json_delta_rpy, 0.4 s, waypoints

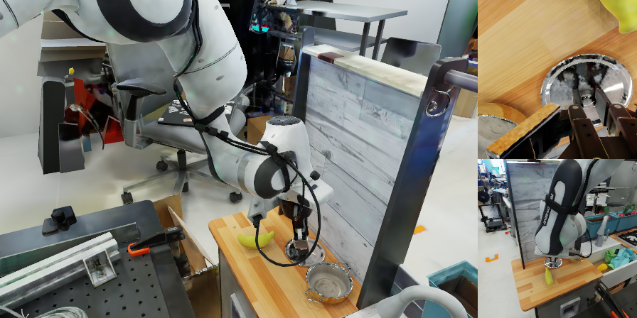R 649 151 19, 18 -10 -98, 50 87 0, 17. Camera 263 -387 639, 32 80 -50, 93 -37 0

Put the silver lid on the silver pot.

{"arm": {"position": {"x": -4.0, "y": -5.1, "z": 58.7}, "rotation": {"roll": -0.1, "pitch": 0.2, "yaw": 0.0}, "grip": 0.00}}
